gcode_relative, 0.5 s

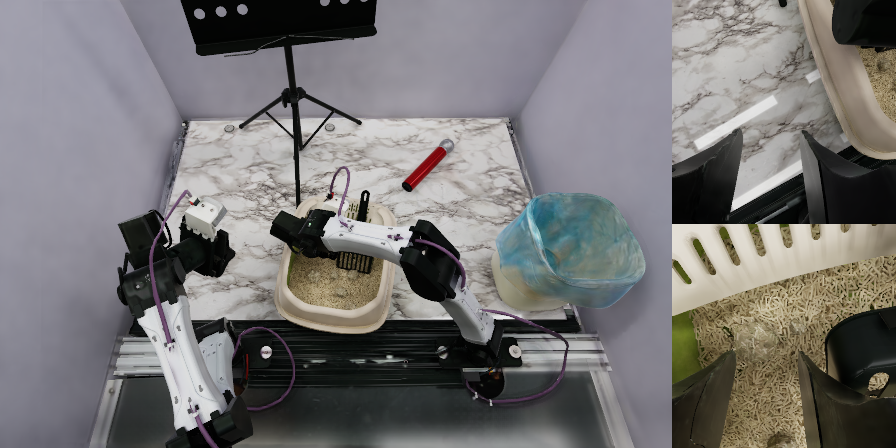R 281 76 49, 60 -18 -78, -36 -93 -7, 52. L 179 288 235, 72 -39 -57, -47 -88 0, 47. Camera -161 42 950, 48 0 -88, 0 -100 0

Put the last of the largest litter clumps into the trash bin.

T1 G91 G1 X5.1 Y0.6 Z-12.6 A0.0 B0.0 C0.0 S51.7
T2 G91 G1 X0.0 Y0.0 Z0.0 A0.0 B0.0 C0.0 S47.1
